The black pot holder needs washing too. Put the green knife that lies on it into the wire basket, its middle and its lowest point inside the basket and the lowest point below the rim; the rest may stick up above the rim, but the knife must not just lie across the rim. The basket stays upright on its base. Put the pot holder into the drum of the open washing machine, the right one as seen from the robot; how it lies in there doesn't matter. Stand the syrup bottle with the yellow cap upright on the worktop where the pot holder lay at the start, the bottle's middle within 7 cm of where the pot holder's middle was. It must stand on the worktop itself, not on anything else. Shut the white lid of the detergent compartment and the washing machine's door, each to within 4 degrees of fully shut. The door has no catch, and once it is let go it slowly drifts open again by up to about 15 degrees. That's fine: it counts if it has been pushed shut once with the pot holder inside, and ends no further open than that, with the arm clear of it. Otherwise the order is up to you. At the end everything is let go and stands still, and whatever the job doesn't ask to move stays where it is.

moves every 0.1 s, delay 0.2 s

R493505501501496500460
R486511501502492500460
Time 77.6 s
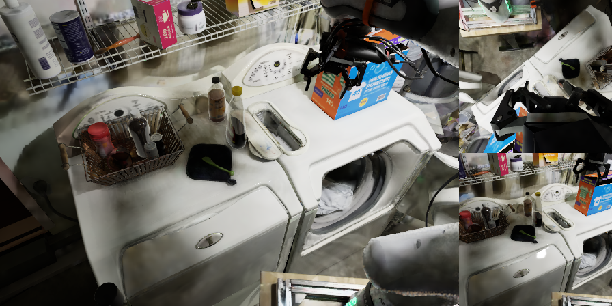C547 R558625416485598491403487521082e589559305

R471523503504483499460
R459534505505476499461
R447545506507469499471
R442552508507464498480
R441557508508462497489
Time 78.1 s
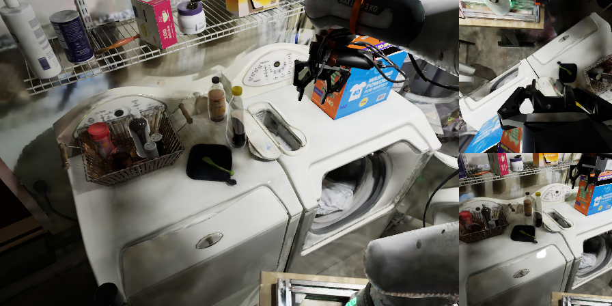C547 R549631416486599491401487505048e589559307

R442559509507462497500
R444561510507462497500
R445561511506462497500
R446562511506463497500
R445563512505464498500
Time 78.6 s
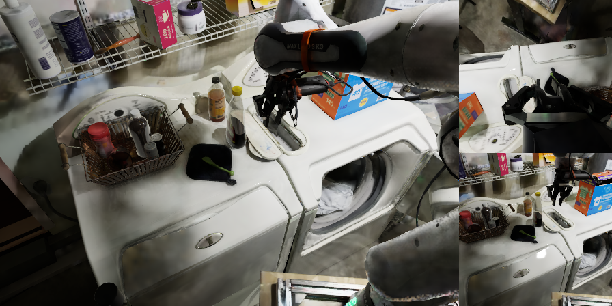C547 R525652418492600494409491459032e585560318

R445563512505465498500
R444563513504465498500
R447558515504468498500
R449554515503470499500
R459541515502477499500
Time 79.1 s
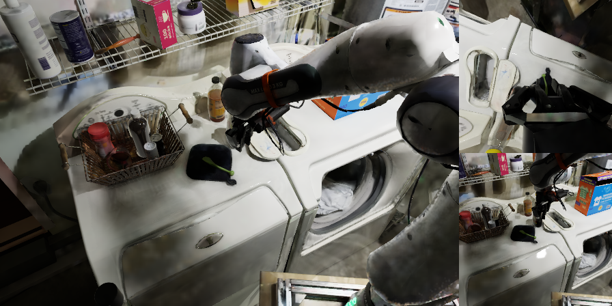C547 R504679418499600498439498421032e577565336

R468530514502482500500
R479515513502489500500
R488505512502493501500
R493498510502496501500
R495496508502497501500
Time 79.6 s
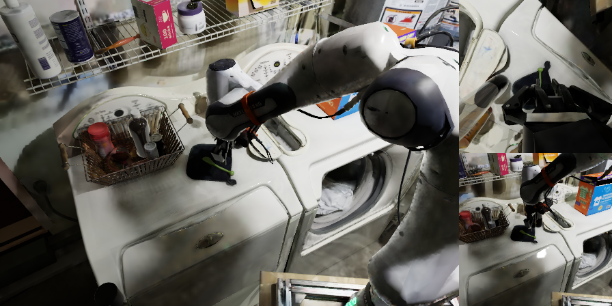C547 R494692420501600499456499410032e571571348

R496496507
R497497506
R497498505
R498499503
R499500502
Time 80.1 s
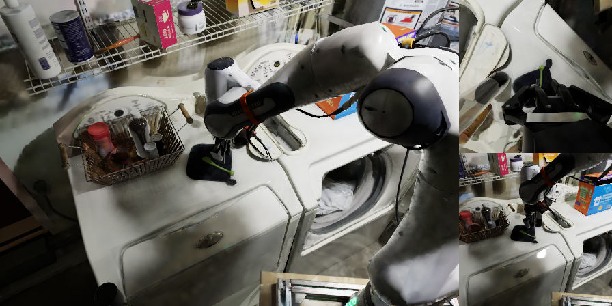C547 R493691421500600500458500409032e571572349

hold
hold
hold
hold
hold
hold
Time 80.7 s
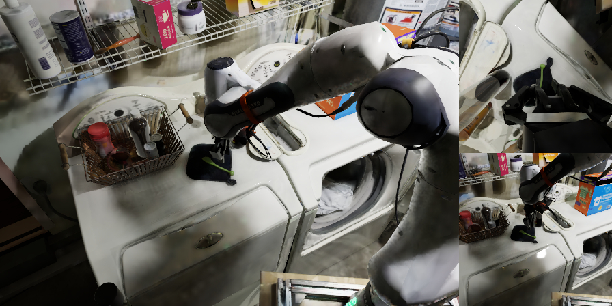C547 R492691422500600500459500409032e571572350

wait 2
R500508500
R500516501
R500530501
R500541502
R501543502
R502540501
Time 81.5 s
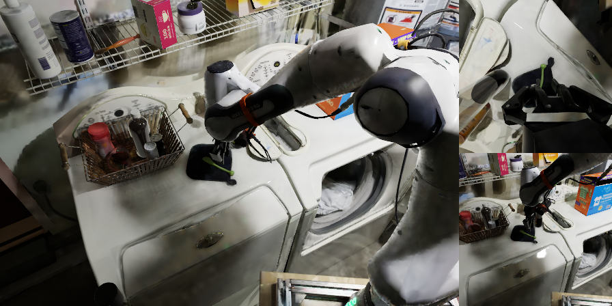C547 R492695423500600500460500408032e570573352

R503532500500503499500
R503524500501503499500
R502514500501503499468
R502507500501503499468
R502502500501503499471
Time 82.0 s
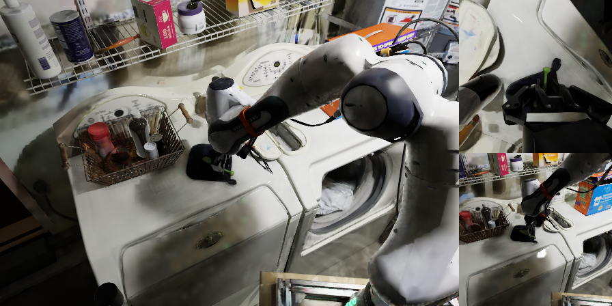C547 R492708423499600499460499408031e568578358

R502500500501503498480
R502500500501503498489
R503500500501503498491
R502500500501502499491
R502499500501501499491
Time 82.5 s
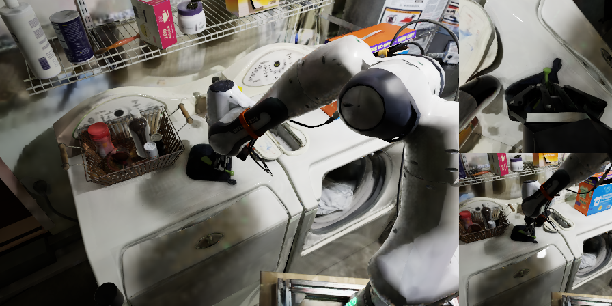C547 R492709423499600499459499409009e568579359

R502499500
R502498500
R502498500
R502498500
R502499499
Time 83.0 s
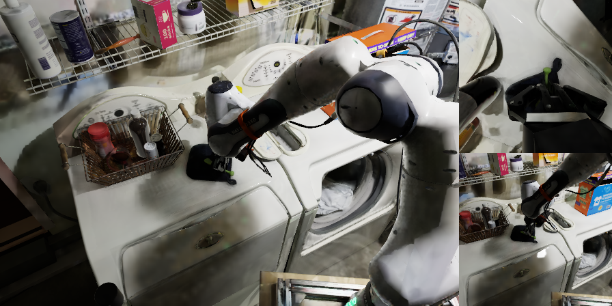C547 R492709423500600500458500409009e567579358

R502499498
R501499498
R501499498
R501500498
R502500498
R502500498
R501500498
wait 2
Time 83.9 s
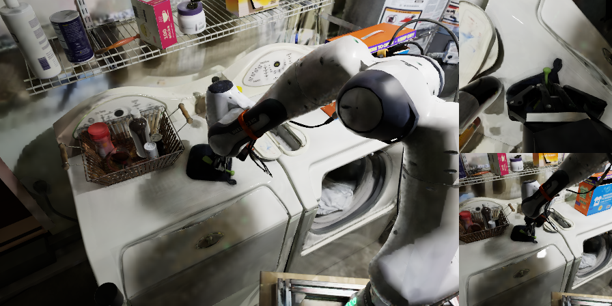C547 R492709423500600500458500409009e567579358

hold
R500491500
R500481500
R496462498498505502491
R494445494495511504491
R486437486490524510491
R479434482486534515491
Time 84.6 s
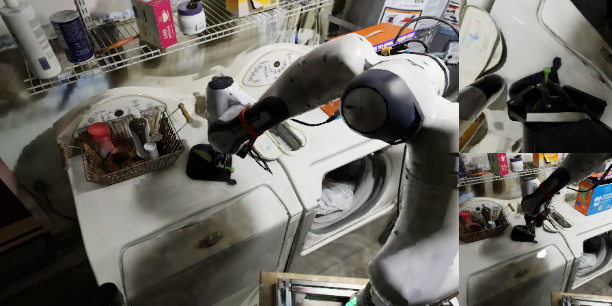C547 R492702424498600501455500411009e569576355

R474437479482541518491
R473442478480544519491
R472448480479546518491
R471451481478547518491
R468454484476547518491
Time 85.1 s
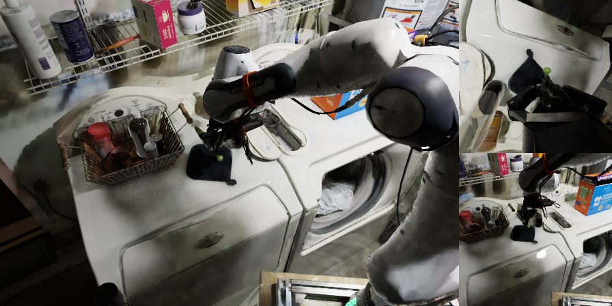C547 R483681419476597491424476440009e573569346

R466455488475546518491
R464458494475546518491
R462460499474546518491
R460465504473546519491
R459467507472545520491
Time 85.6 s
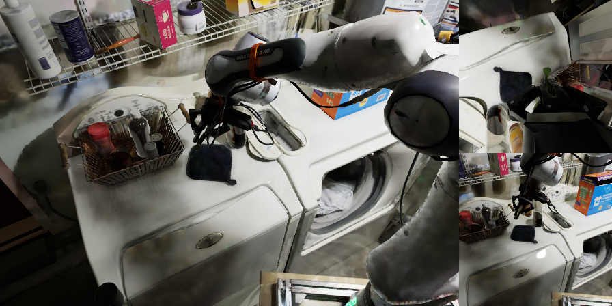C547 R470662415446583487416446509009e576565339

R458471512472544521491
R457474516471542521491
R455478521470541523491
R451482525470539525491
R447488532469537528491
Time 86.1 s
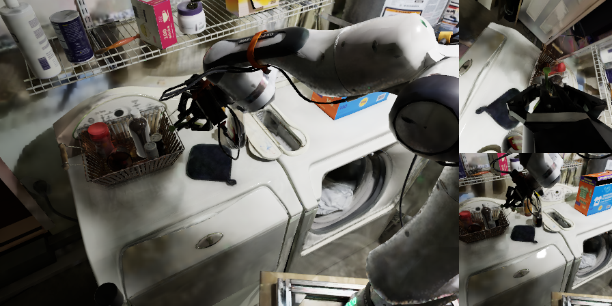C547 R458653419425566499449442563009e575565337

R443490539469535530491
R443493543472532530491
R444495546475529530491
R452496542481523525491
R460497537485518520491
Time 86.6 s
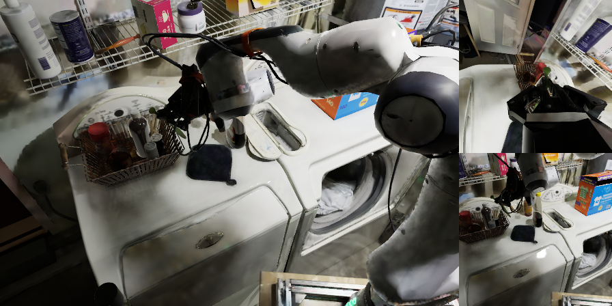C547 R444648427411542519502463593009e571569344

R470497529491511513491
R478495521495507508491
R484494516497504506491
R487493513499503505491
R488494511499502504491
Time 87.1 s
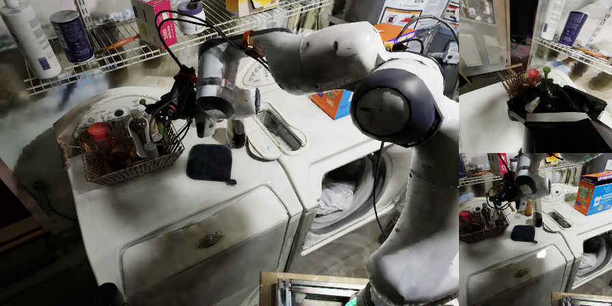C547 R435649434410531529524479595009e567575353

R489495511499502504491
R490496510499501503491
R493498508
R496499505
R498499502
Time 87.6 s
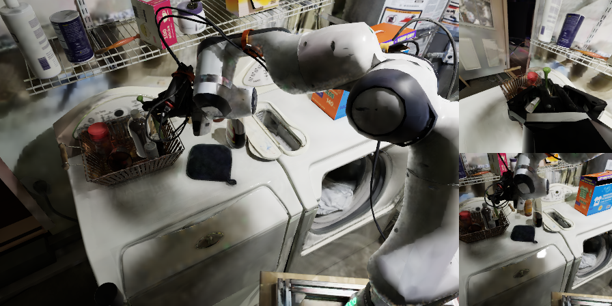C547 R433648437409528530526481595009e566577355

hold
R501498498
R501498498
R501499498
R502499498
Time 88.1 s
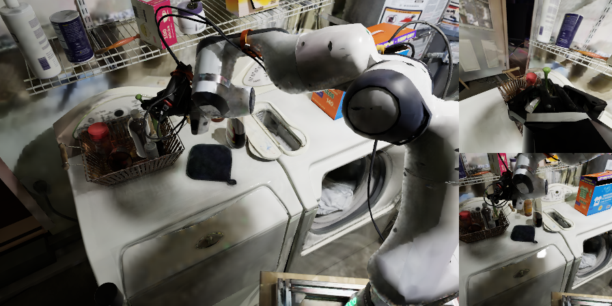C547 R432648438409528531526481595009e565578357

R502499498
R502499498
R502499498
R502499498
R502510498
R502521498
R502539498
R501555499
R500564500
R498567502
R498556503
R497544503
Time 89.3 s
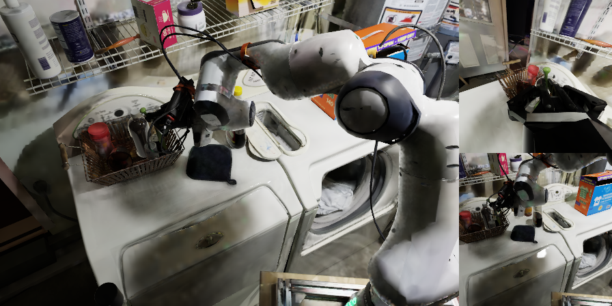C547 R433664436410530531526481595009e563582360

R497530503
R496522503501500503491
R496512503501501503521
R496507503501501503521
R496504504501500502521
